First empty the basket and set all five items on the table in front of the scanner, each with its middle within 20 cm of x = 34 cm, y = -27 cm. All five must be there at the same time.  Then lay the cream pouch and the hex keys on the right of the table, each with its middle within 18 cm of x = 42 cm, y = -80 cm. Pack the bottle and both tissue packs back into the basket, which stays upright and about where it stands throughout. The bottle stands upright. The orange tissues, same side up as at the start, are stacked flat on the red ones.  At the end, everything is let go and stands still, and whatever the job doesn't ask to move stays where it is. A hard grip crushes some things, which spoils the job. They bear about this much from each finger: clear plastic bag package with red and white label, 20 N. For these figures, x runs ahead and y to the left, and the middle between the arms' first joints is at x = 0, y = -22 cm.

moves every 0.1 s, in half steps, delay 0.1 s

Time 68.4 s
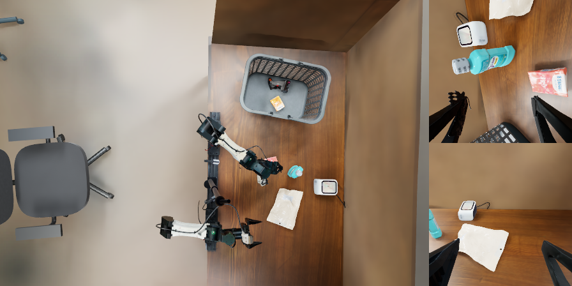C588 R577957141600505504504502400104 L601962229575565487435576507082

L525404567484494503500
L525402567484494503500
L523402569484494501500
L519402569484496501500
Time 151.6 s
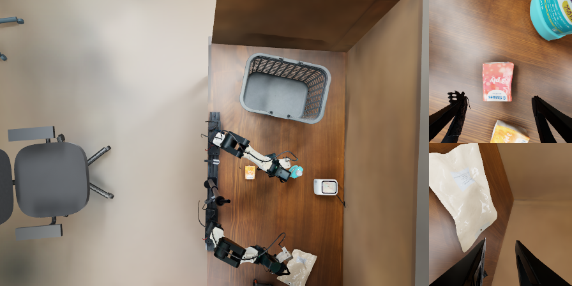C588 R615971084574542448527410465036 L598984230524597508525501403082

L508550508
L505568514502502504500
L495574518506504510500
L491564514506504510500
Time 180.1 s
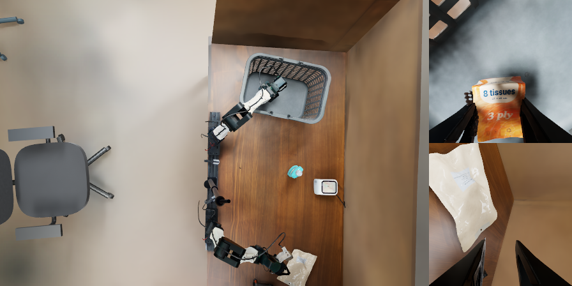C588 R615971084574542448527410465036 L593988331519597517564501423063

L500498500500500500516
hold
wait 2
L502468502
L502438502
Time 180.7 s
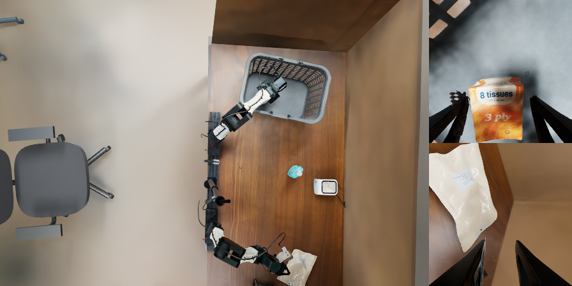C588 R615971084574542448527410465036 L592989330517597516564501423079

L516388505504502494500
L535348510509504484500
L546332500513510479500
L553338484511514477500
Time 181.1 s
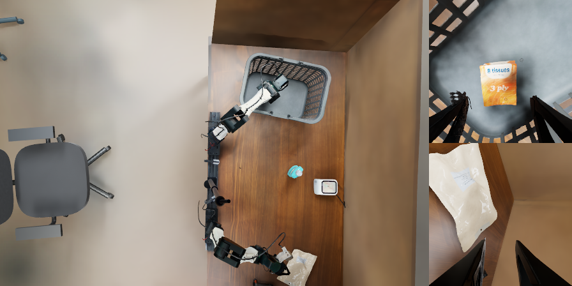C588 R615971084574542448527410465036 L590974329515598514564501423079

L560350465509520478500
L568358449507526476500
L571362437507530474500
L571364429507532472500
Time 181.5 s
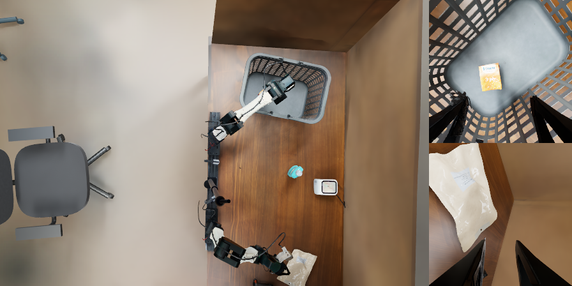C588 R615971084574542448527410465036 L598948323526596515557498418079

L566382421507534474484
L562398417507534476484
L554426415505532482492
L550442414503530486500
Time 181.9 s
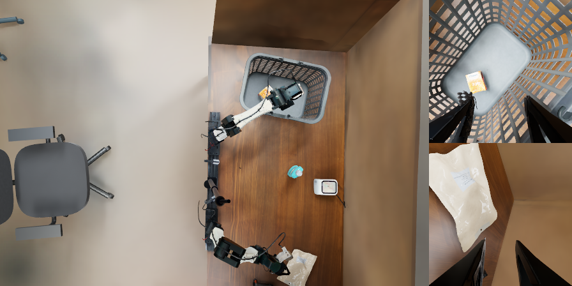C588 R615971084574542448527410465036 L606932311538591513543495410064

L546456414501528488500
L537468438502522490500
L535480434502520492500
L535484426502522494500
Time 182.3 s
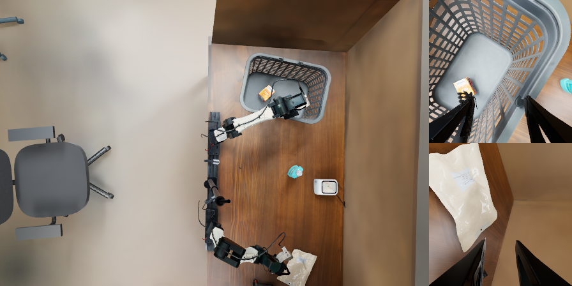C588 R615971084574542448527410465036 L610928301543590509532494405063

L540484410502526494500
L540484410504524494500
L538488412504522494500
L538494412504522496500
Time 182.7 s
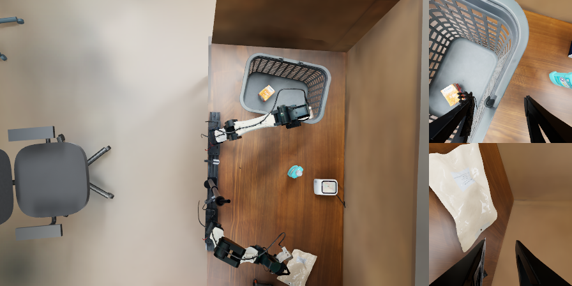C588 R615971084574542448527410465036 L615926286545589503518494402063

L538500414504520496500
L542504414504520494500
L544510414504520496500
L542518414504520498500
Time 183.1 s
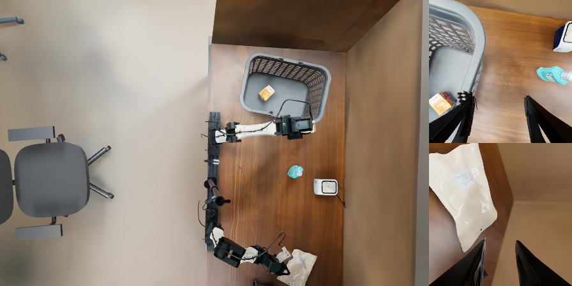C588 R615971084574542448527410465036 L618925272547588498506495400063

L542522414504520498500
L542520414504520498500
L538524412504520498500
L540526410504520498500
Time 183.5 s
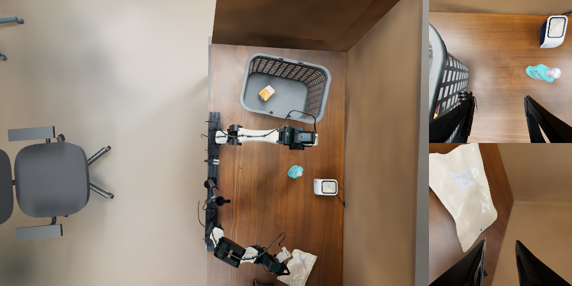C588 R615971084574542448527410465036 L622928258547588493494496400063

L538524410504520496500
L538526410504520496500
L538528408504520496500
L536530408504520496500
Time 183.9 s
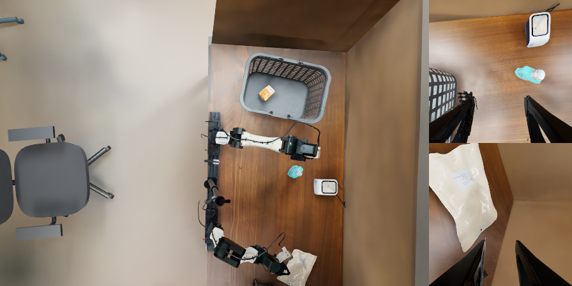C588 R615971084574542448527410465036 L626931245548587489482497402063

L536532408504522496500
L534532408504522494500
L534532408504522492500
L530542417504520494500
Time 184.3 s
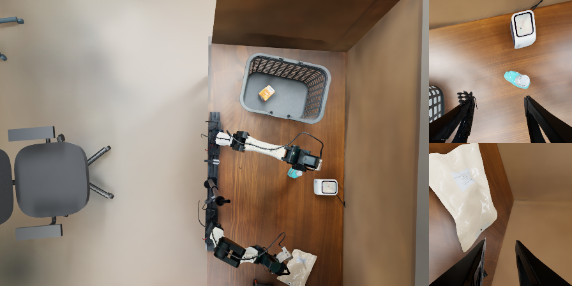C588 R615971084574542448527410465036 L629935233548586485474498404063

L523552429504518498500
L517562443506514502500
L514564451506512504500
L512560455506512504500
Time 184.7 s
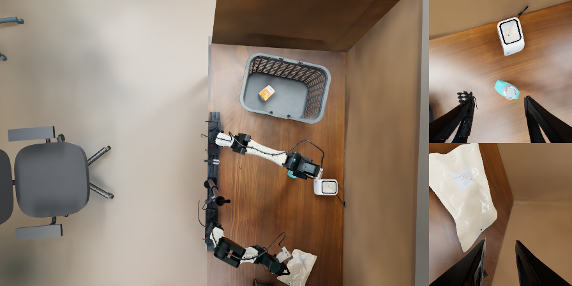C588 R615971084574542448527410465036 L632939223550584480466498406063

L508550464506510502500
L507548474506508502500
L505546480506506504500
L503542484506506502500
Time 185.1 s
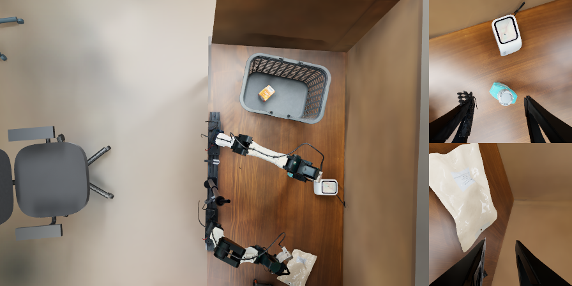C588 R615971084574542448527410465036 L633944221549585480465498406063

L505538484506506500500
L501538484506506502500
L501530484504506500500
L503522484504506500500
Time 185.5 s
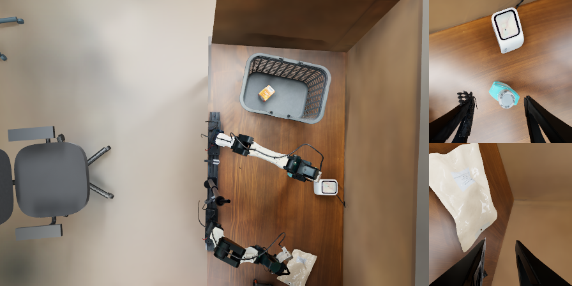C588 R615971084574542448527410465036 L633948220548585480465499407063

L501516484504506500500
L501510484504506498500
L501508484504506498500
L501508484504506498500
L501508484504506498500
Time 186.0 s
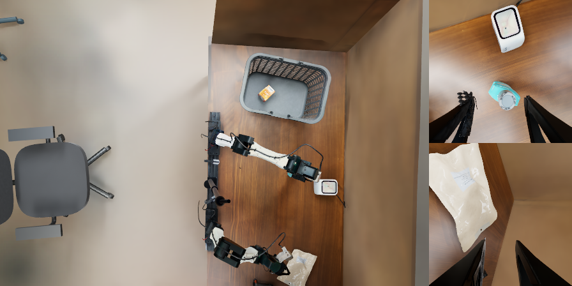C588 R615971084574542448527410465036 L633949220548585481464499407063

L501508486
L502510492
L502510498
L502510500
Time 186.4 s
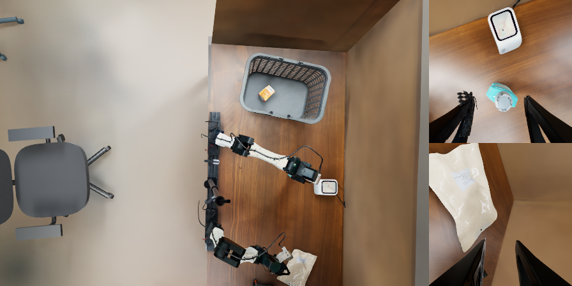C588 R615971084574542448527410465036 L633949219549585480462501408063

L502510500
L502510498
L502508498
L500506500
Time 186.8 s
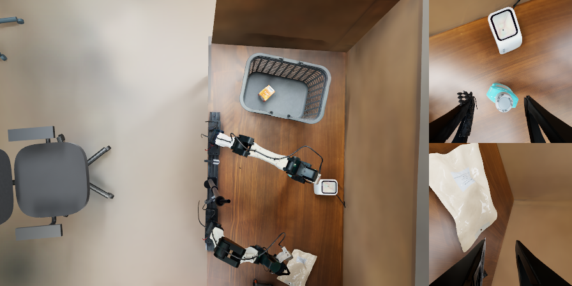C588 R615971084574542448527410465036 L634950219549585481462501408063

hold
hold
hold
L494528496
L488550495
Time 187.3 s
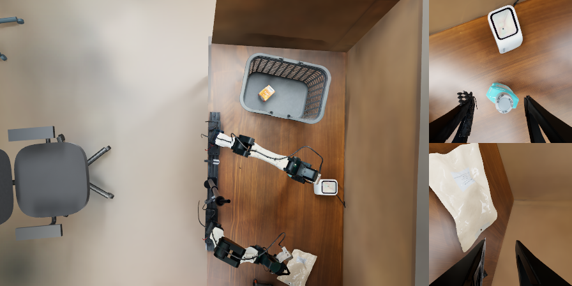C588 R615971084574542448527410465036 L634952218549585481462501408063

L480556497500502502500
L480528499
L488496501496500494500
L492484500496500492500
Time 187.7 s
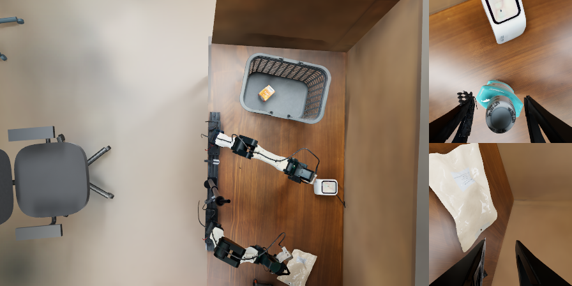C588 R615971084574542448527410465036 L631967218544588482461501408063

L496478498494500490500
L496478500494500490500
L496478500496500492500
L498476498496500492500
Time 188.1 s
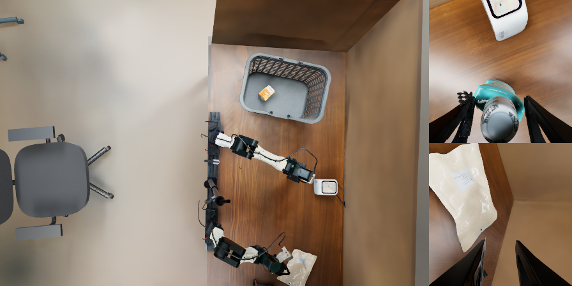C588 R615971084574542448527410465036 L631969218545587482461501408063

L500470498494500492500
L496476498496500492500
L496482498496500494500
L494484500496500496500
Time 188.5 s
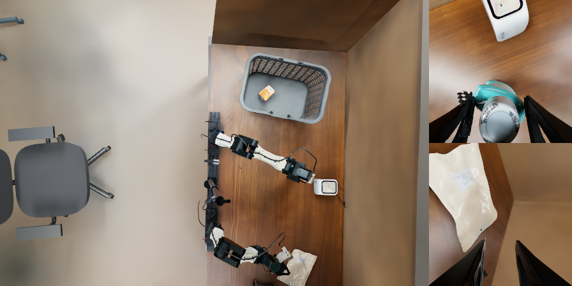C588 R615971084574542448527410465036 L632970218547586482461502408063

L494482498496500496495
L494482498496500496495
L492484498496500498493
L492484498496500498493
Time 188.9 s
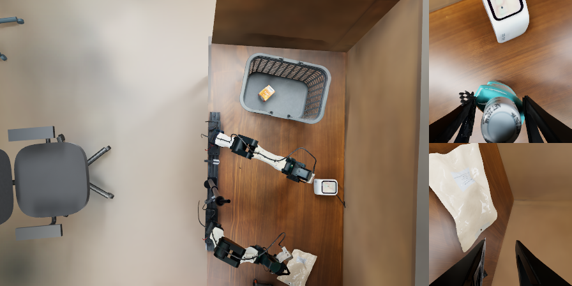C588 R615971084574542448527410465036 L632970218548586482461502408058

L492486498496500500493
L492486498496502500493
L492488498496502500493
L492490498496502500493
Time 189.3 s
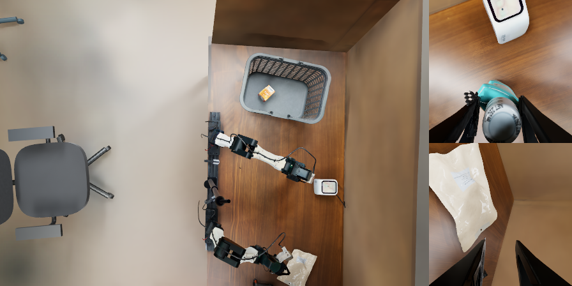C588 R615971084574542448527410465036 L632969218549585482461502408047

L496490498498500500493
L498490498498500500493
L500492498498500500493
L502492496498500498493
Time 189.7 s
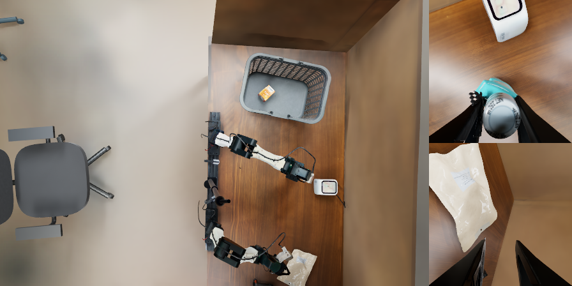C588 R615971084574542448527410465036 L631969218548586481461502408039

L504494496498500498493
L504496496498500500493
L504496498498500498495
L504496498498500498495
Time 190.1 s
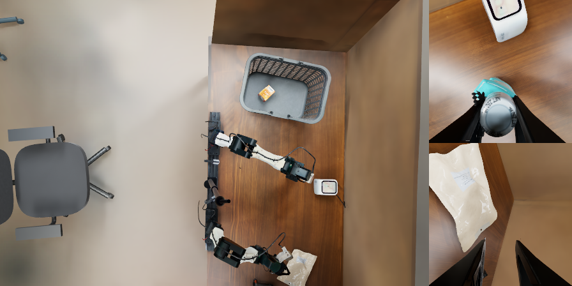C588 R615971084574542448527410465036 L631969218548586481461501408035

L504496498498500498506
L504496498
L504496498
L504496498
L504496498
L504496500
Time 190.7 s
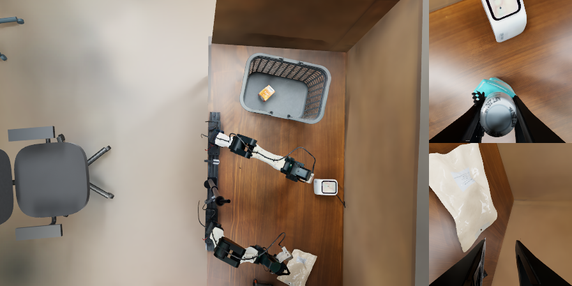C588 R615971084574542448527410465036 L631968218548586480461501408035

L504496500
L504496502
L504498502
L504498504
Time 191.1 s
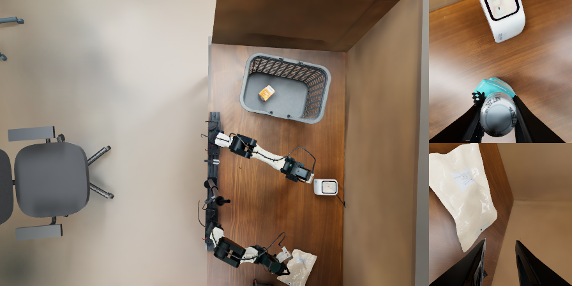C588 R615971084574542448527410465036 L631968218547586479460500408035

L502498504
L502498504
L502498504
L502498504
hold
L500474502
L500450502
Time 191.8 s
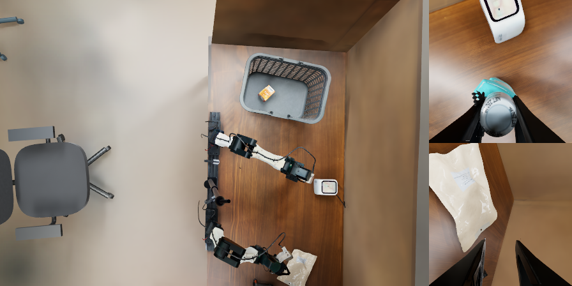C588 R615971084574542448527410465036 L630968218547586479460500408035

L502400508
L510358510498496490500
L513340527497492484500
L508342546497488482500
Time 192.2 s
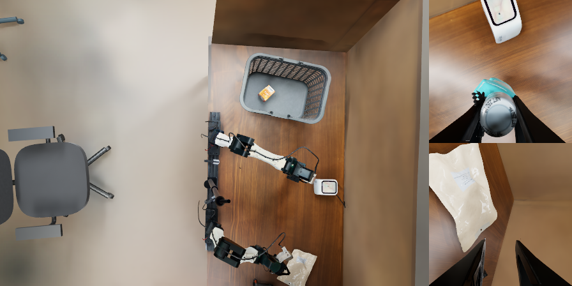C588 R615971084574542448527410465036 L629955218545587480461500408035

L499350568497482480500
L498350588497478478500
L494352598497474474500
L493358600497474474500
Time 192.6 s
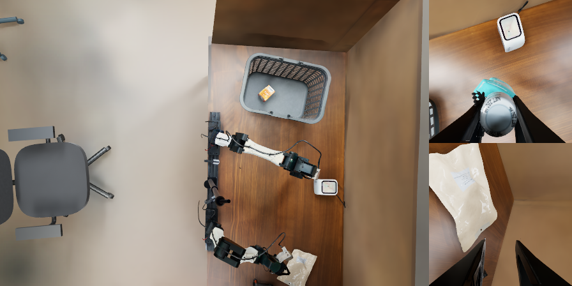C588 R615971084574542448527410465036 L629932229554583484469501405035

L489372599499476474500
L487382599499476476500
L483390601499476476500
L481396601501476476500
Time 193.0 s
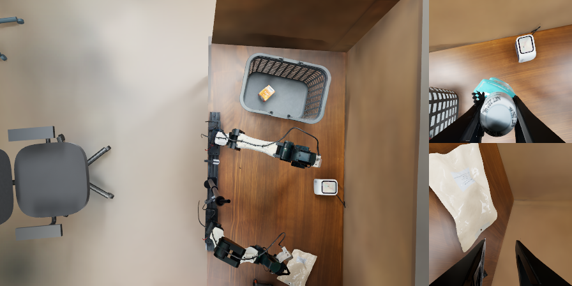C588 R615971084574542448527410465036 L627917241563577489479503402035

L481400601501476476500
L479404599501476476500
L480418597503478478500
L480430593505480480500
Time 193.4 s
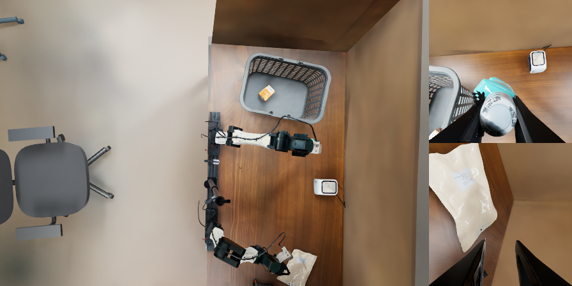C588 R615971084574542448527410465036 L626902258573568498494503400035

L480438591505482484500
L481452569505486488500
L485460571505486488500
L491472576506486490500
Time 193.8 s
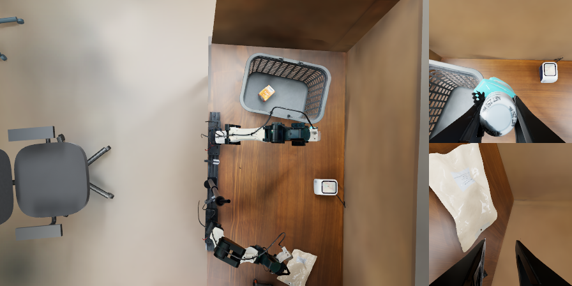C588 R615971084574542448527410465036 L624895270577564505504504400035

L490468593506482490500
L489472565506488492500
L491476562506490492500
L495490570504488496500
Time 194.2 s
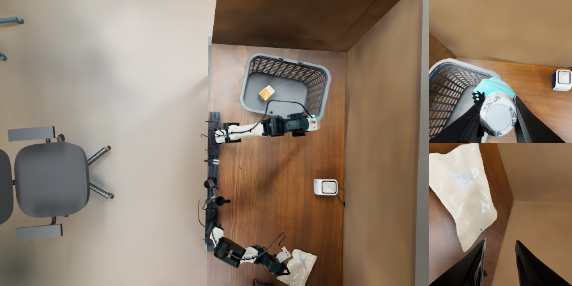C588 R615971084574542448527410465036 L623893282578561514513506401035

L494492588504484496500
L496510588502484500500
L502528582500486504500
L503548576496488510500
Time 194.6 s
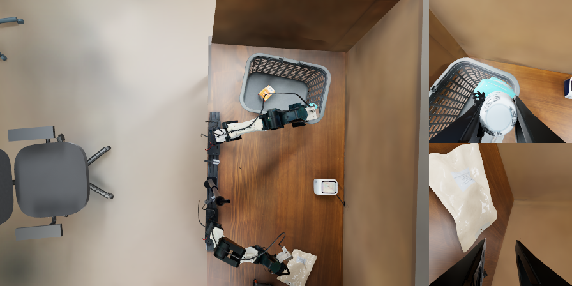C588 R615971084574542448527410465036 L623893296577559523524506403035

L501564564493488516500
L503572558493490516500
L506584552491490518500
L504590548489490519500
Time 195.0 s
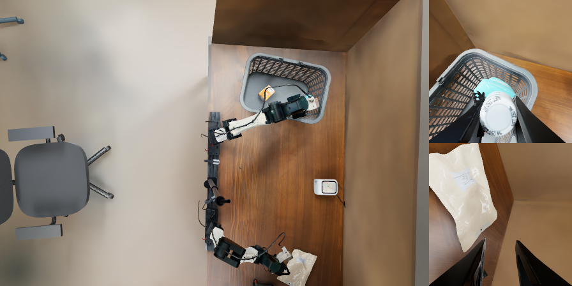C588 R615971084574542448527410465036 L622901305571565526530505405035

L502586544489490519500
L500586542487490517500
L500590542487490517500
L502598540487488517500
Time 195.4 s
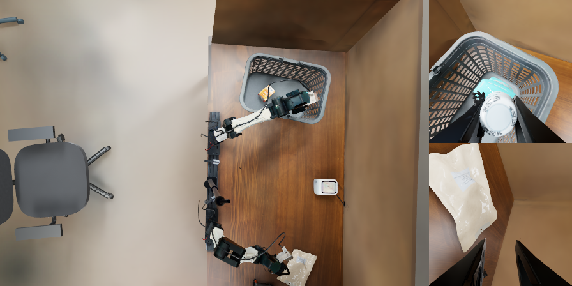C588 R615971084574542448527410465036 L622915313563573527536504407035

L500600536487490519500
L500604534487490517500
L500606536487490517500
L498610534487490519500
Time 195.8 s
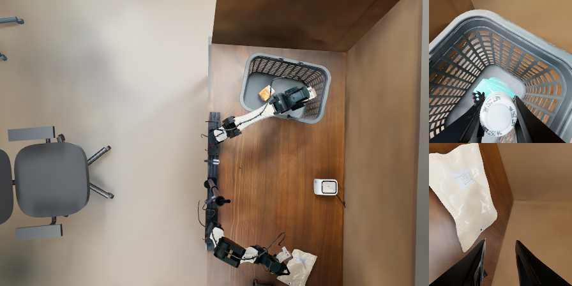C588 R615971084574542448527410465036 L622928318557578527540502408035

L497610528487490517500
L497614526489490515500
L495614524489490515500
L493586518489494515500
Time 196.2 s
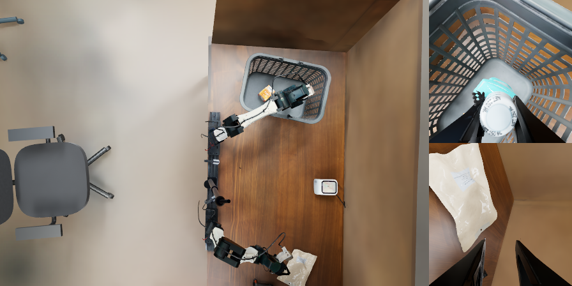C588 R615971084574542448527410465036 L623942321552581526544501410035

L493576514491494512500
L495572512494496508500
L492574510494496506500
L488568509494496508500
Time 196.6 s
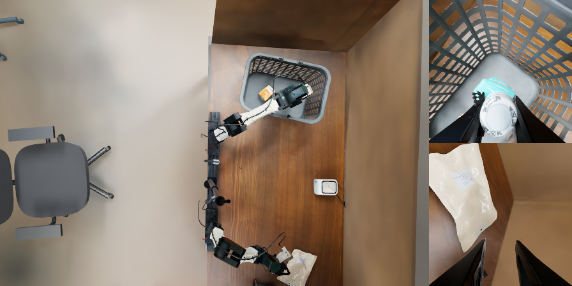C588 R615971084574542448527410465036 L623951322550583526545501411035

L488556509494496508500
L490546508494496506500
L490544508494496506500
L490544508494496506500
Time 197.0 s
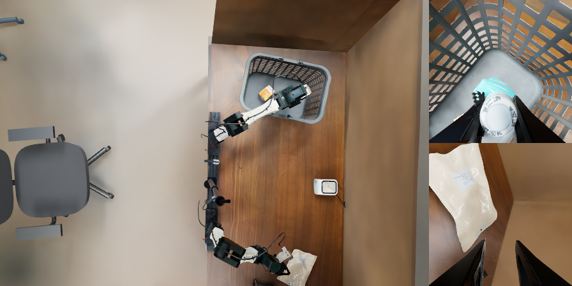C588 R615971084574542448527410465036 L623955322549584525545501411035

L490540508496498506500
L490540506496498506500
L490542506494498506500
L488540507494498506500
